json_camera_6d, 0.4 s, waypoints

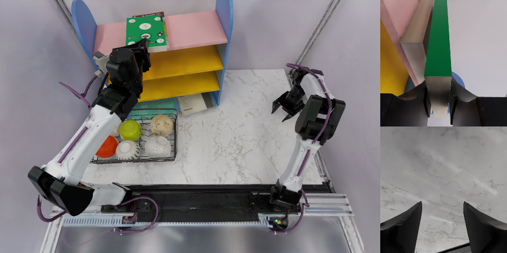R 445 -57 941, 5 50 87, 59 69 -43, 60. L -152 -267 619, -15 -84 53, 0 -53 -85, 21. Camera 859, -3 -50 -87
{"right": {"position": [0.445, -0.057, 0.941], "rotation": [0.805, -0.532, 0.261, 0.591, 0.686, -0.425], "gripper": 0.060}, "left": {"position": [-0.152, -0.267, 0.619], "rotation": [-0.989, 0.128, -0.080, -0.001, -0.534, -0.845], "gripper": 0.021}}

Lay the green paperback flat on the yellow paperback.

{"right": {"position": [0.445, -0.057, 0.941], "rotation": [0.805, -0.532, 0.261, 0.591, 0.686, -0.425], "gripper": 0.060}, "left": {"position": [-0.141, -0.274, 0.634], "rotation": [-0.992, 0.118, -0.046, -0.022, -0.519, -0.855], "gripper": 0.008}}
